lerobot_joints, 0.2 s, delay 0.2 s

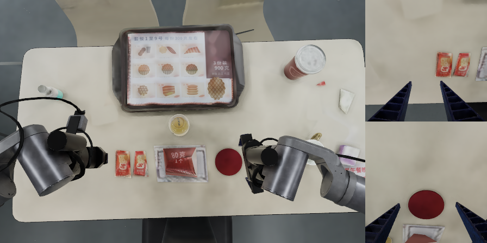R joints -45 -62 65 -119 -58 73 57, 250 -192 53, 0 0 -100, -98 -19 0, 103. L joints -31 69 -38 -123 66 88 34, 261 263 114, -1 -1 -100, 3 -100 1, 54. Camera 299 2 860, 10 0 -100, 0 -100 0
{"right_j1.pos": -45.4, "right_j2.pos": -62.4, "right_j3.pos": 65.2, "right_j4.pos": -119.3, "right_j5.pos": -58.2, "right_j6.pos": 72.7, "right_j7.pos": 57.2, "right_grip.pos": 99, "left_j1.pos": -30.7, "left_j2.pos": 69.0, "left_j3.pos": -38.5, "left_j4.pos": -123.0, "left_j5.pos": 66.2, "left_j6.pos": 87.6, "left_j7.pos": 33.6, "left_grip.pos": 52}

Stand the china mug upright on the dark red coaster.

{"right_j1.pos": -43.3, "right_j2.pos": -80.2, "right_j3.pos": 60.3, "right_j4.pos": -114.9, "right_j5.pos": -74.1, "right_j6.pos": 65.4, "right_j7.pos": 9.2, "right_grip.pos": 100, "left_j1.pos": -30.7, "left_j2.pos": 69.0, "left_j3.pos": -38.5, "left_j4.pos": -123.0, "left_j5.pos": 66.2, "left_j6.pos": 87.6, "left_j7.pos": 33.6, "left_grip.pos": 51}
